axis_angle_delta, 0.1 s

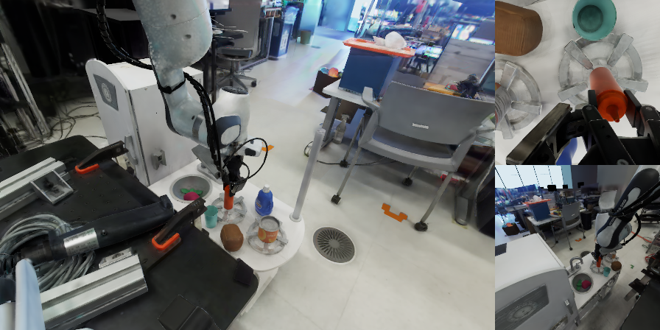R 614 42 105, -1 0 -100, 20 98 0, 33. Camera 176 -353 668, 64 48 -61, 65 -75 9

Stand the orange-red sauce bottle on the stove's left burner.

position: 0.2 0.1 -0.9; rotation: -0.47 -0.59 -0.66 0.6; gripper: 0.0
